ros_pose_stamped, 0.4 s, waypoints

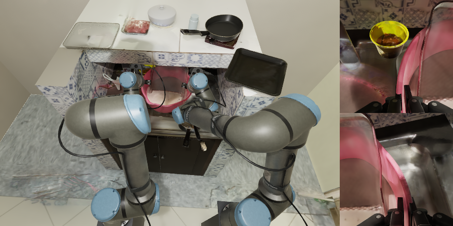R 685 -52 146, 59 2 -81, -12 -99 -11, 10. L 706 246 158, 68 -8 -72, -7 -100 4, 7. Camera -106 32 1018, 57 3 -82, 7 -100 1
right_pose: {position: {x: 0.6852, y: -0.0523, z: 0.1463}, orientation: {x: -0.947, y: 0.074, z: -0.310, w: 0.036}}
right_gripper: {position: 0.0103}
left_pose: {position: {x: 0.7061, y: 0.2459, z: 0.1583}, orientation: {x: 0.928, y: -0.023, z: 0.370, w: 0.033}}
left_gripper: {position: 0.0073}

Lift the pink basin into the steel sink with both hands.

right_pose: {position: {x: 0.7269, y: -0.1023, z: 0.0281}, orientation: {x: -0.954, y: 0.076, z: -0.289, w: 0.036}}
right_gripper: {position: 0.0001}
left_pose: {position: {x: 0.7489, y: 0.1975, z: 0.0408}, orientation: {x: 0.935, y: -0.024, z: 0.352, w: 0.032}}
left_gripper: {position: 0.0001}
